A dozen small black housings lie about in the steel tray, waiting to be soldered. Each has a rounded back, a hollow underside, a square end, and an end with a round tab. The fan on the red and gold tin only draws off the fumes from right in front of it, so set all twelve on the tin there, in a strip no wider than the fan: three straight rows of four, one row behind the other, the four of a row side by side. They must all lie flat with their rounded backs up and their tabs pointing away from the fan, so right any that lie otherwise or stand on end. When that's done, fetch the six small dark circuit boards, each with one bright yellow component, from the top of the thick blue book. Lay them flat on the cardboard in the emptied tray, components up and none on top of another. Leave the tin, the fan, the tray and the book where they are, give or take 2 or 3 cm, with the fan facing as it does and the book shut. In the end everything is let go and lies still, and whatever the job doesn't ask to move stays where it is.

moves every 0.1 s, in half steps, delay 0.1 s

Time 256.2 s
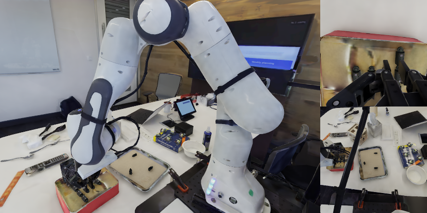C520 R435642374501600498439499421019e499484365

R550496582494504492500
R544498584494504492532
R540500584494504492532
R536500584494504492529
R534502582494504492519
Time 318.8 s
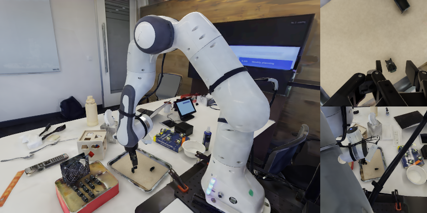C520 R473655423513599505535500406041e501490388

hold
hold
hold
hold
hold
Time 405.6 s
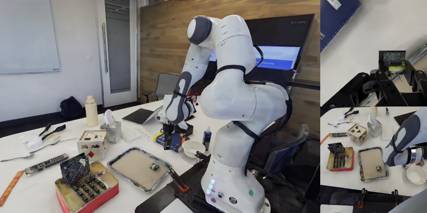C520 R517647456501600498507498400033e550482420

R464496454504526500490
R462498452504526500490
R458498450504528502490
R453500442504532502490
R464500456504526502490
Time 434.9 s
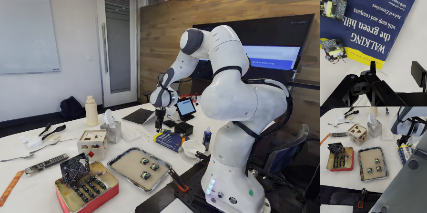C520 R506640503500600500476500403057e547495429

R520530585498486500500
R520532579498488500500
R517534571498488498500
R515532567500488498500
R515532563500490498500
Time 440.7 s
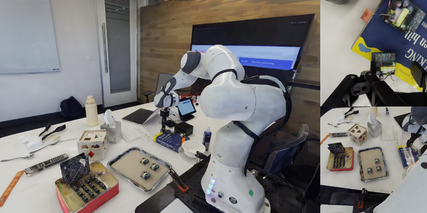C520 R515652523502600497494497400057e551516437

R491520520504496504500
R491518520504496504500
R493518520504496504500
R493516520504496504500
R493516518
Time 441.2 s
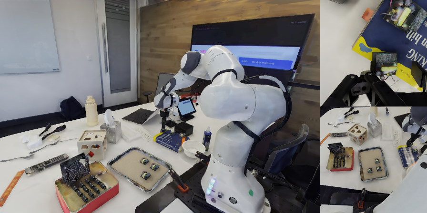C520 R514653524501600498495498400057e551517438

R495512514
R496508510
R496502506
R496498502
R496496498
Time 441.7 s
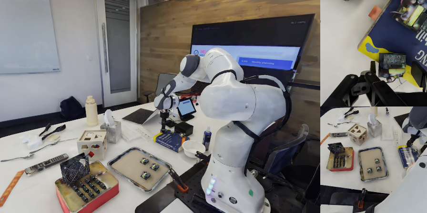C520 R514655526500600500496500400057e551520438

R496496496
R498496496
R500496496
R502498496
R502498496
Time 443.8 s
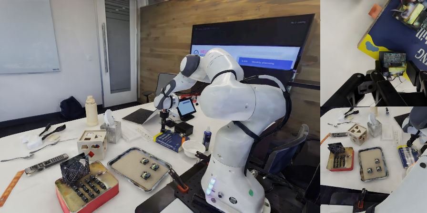C520 R513655526500600499496499400034e551520438

R500498500500502500466
R500498500500502500466
R500498500500502500466
hold
hold
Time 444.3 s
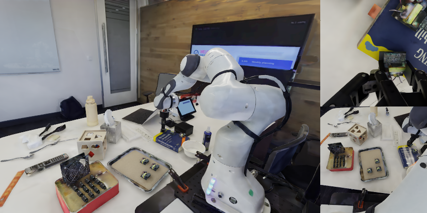C520 R513655526500600499496499400034e551520438

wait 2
R500490500
R500478500
R496458490500502500490
R491442476500506500490
R480448449500510500490
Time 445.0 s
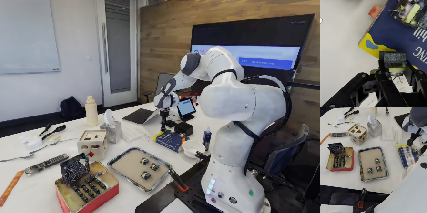C520 R513651525500600500494500400034e551516437

R470460423500512500490
R460474408500514502490
R469486427502510502490
R473490427502510502490
R475492427502512502490
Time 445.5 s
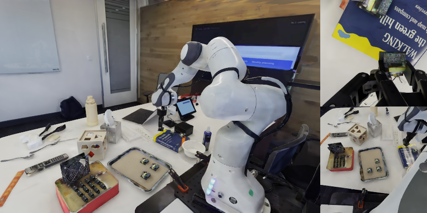C520 R507646512501600498488498401034e549505433

R472494421504514502490
R475494435504512502490
R473492433504512500490
R471492429504512500490
R466492424506514502490
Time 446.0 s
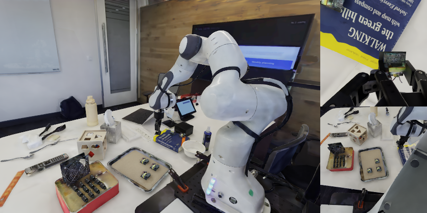C520 R502646498501600497480497402034e546498430

R473492439506510502490
R471494435504512502490
R471494433504512502490
R467496428504514502490
R471494441506512502490
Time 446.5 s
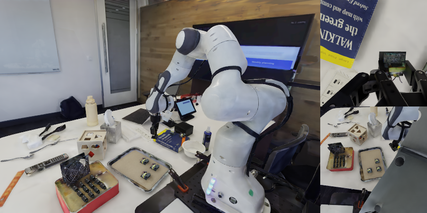C520 R496646483501600497473497404034e541493425

R469496439506512502490
R467496437506512502490
R465496430504514502490
R469496443504512502490
R467496441504512502490
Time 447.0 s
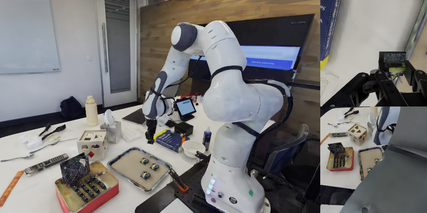C520 R491647468501600497466498406034e535489421

R467498439506512504490
R463500432506514504490
R469500445506510504490
R467500443504512502490
R465502442504512502490
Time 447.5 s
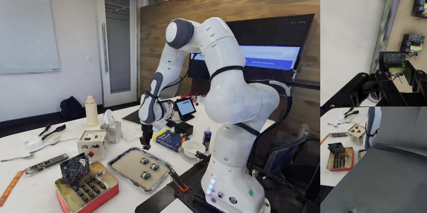C520 R485648455501600497460498408034e528487416

R461504434506514502490
R465502448506510504490
R463506444506512504490
R463508442504512504490
R461510436504514502490
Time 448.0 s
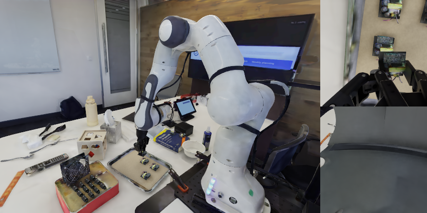C520 R480650441501600497453498412034e521487410

R468508455504510502490
R466514456506512502490
R466520462506514504490
R468526461504514504490
R473524475504510504490
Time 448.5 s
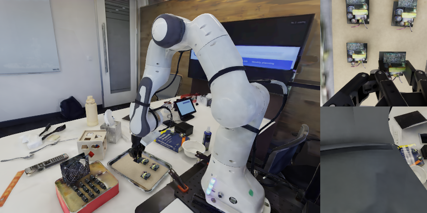C520 R475652429502600498446499416034e515487404

R478534491504508504490
R482540505504506504490
R484544511504506504490
R485540513504504504490
R481538517504502504490
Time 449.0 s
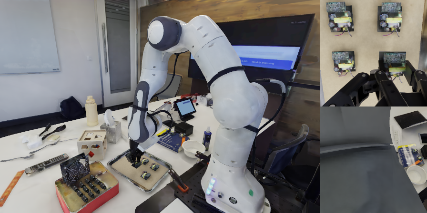C520 R475656425502600497443499418034e511489403

R477536519504502504490
R475536521506502504490
R475532521506500504490
R475532519504500504490
R477530519
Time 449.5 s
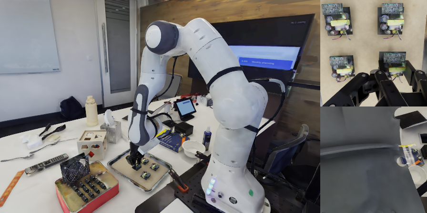C520 R475659425502600498442499419034e509492404

R477530521
R477528521504500504490
R477524519504500504490
R477522519504500504490
R477520519504500504490
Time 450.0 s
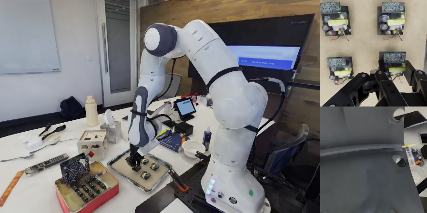C520 R475661425502600497442499419034e508494404

R477518519504500504490
R479518519504500504490
R483516517
R488514511
R494508506
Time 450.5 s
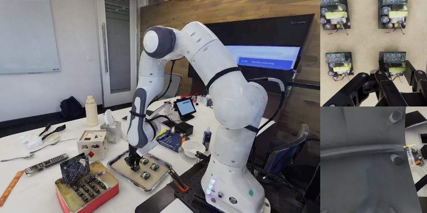C520 R473662427500600499441499419034e507496405

R498502502
hold
R502494500
R502494500
R502494500
R502494500
R502494500
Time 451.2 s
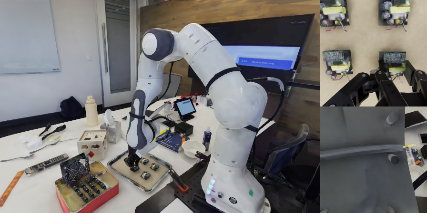C520 R472663427500600499442500419034e506497405

R502494500
R502494500
R502494500
R502496498
R504496498
R504498498
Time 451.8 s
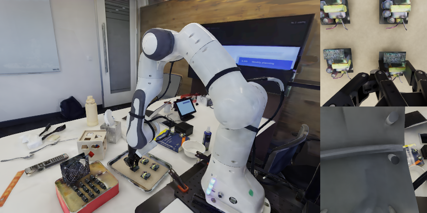C520 R472663427500600500442500418034e507497405

R506498496
R506498496
R506498496
R504498498
hold
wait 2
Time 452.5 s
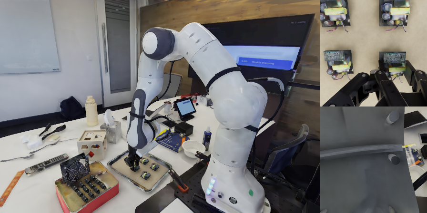C520 R472663427500600499442500419034e507497404

hold
R500502500500500500517
R500502500500500500517
R500502500500500500517
R500502500500500500510
hold
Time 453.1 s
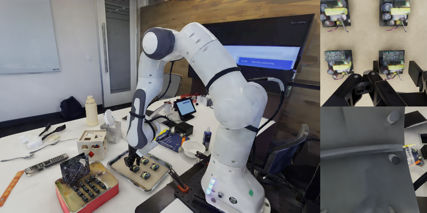C520 R472663427500600499442500419051e507496404

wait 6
R500490500
R500480500
R500456502
R502432502
R523424521500494500500
R542426536500490500500
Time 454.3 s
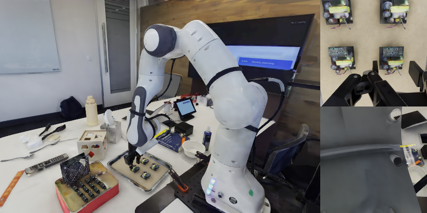C520 R472657429500600500442500418051e510492404

R554436545498490500500
R563452553498488498506
R565462555498488500506
R563468557498488500505
R542478536498490500500
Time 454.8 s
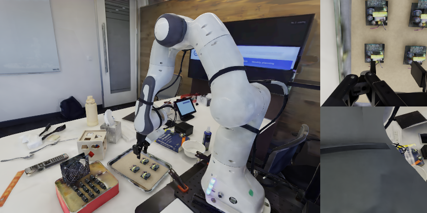C520 R484649440500600501447501415057e520485407

R540480538498490500500
R540482542498488500500
R547480552498486500500
R536484540498490500500
R538484548498490500500
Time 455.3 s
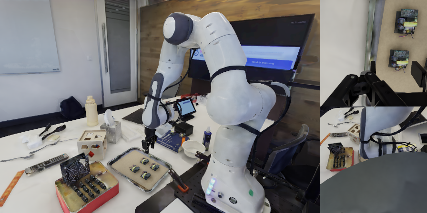C520 R495647449501600500451500413057e528483412

R539486554498488500500
R543486564500486502500
R531488553500490502500
R535490556500490502500
R537492558500488500500
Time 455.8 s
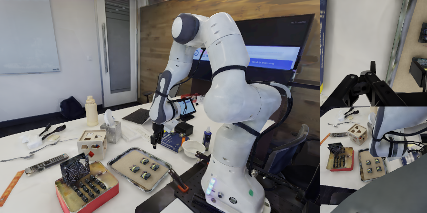C520 R504645459500600500456500410057e537482416

R541492568500488500500
R529492557500490500500
R533494561500490500500
R535496562498488500500
R543498572498488500500
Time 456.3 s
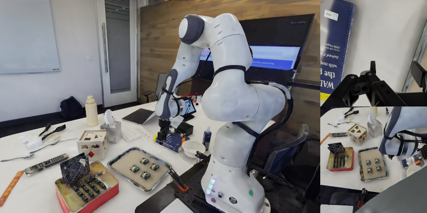C520 R514643468501600500461500408057e545482419

R529502559500490502500
R533506563500490502500
R535510564500488502500
R542512574500488500500
R529512563500490500500
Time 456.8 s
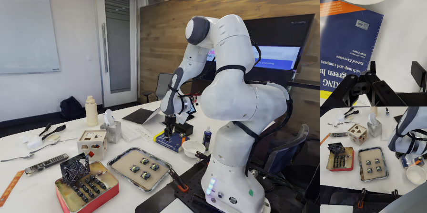C520 R524642479501600500466500406057e552483421

R531514567500490500500
R533516568500488502500
R540516578500488502500
R529516565500490502500
R533518568500490502500
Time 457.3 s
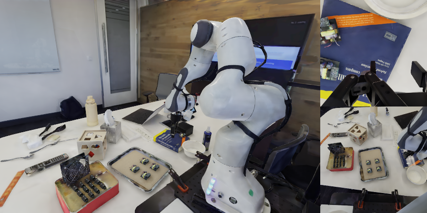C520 R534642489501600500471500404057e558486424

R535518572500488502500
R542518580500488500500
R531518567500490500500
R529522565500490500500
R521524557500490502500
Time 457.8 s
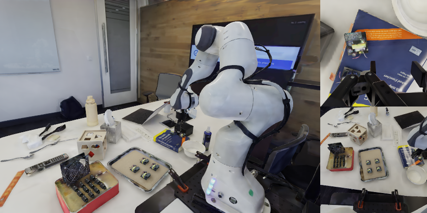C520 R543642499501600500476500403057e564490427

R519522557500490502500
R517522553500492502500
R514520547500494502500
R510520542500494500500
R504520536500492500500
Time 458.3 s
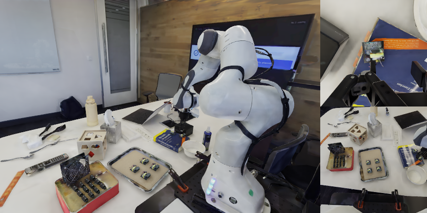C520 R548644505500600499480500402057e567493429

R502520534500492500500
R502518532500492500500
R504518532500494502500
R504518532500494502500
R501518526
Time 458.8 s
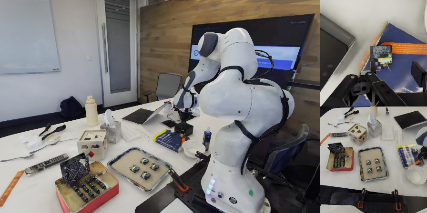C520 R550645508500600499484499401057e568496430

R497516522
R493514518
R491512516
R491512516
R493512514
